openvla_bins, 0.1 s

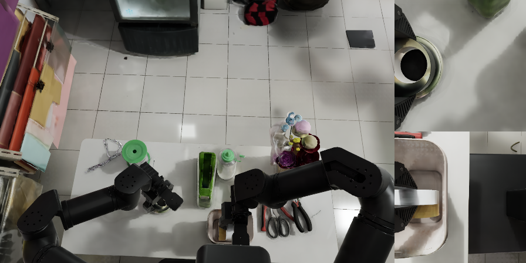R 116 332 1121, 1 52 85, -100 -2 2, 24. L -144 265 1238, 2 41 91, -67 68 -29, 81. Camera 1262, -2 -41 -91

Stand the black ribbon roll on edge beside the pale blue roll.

124 130 131 128 128 128 23 128 128 128 128 128 128 153
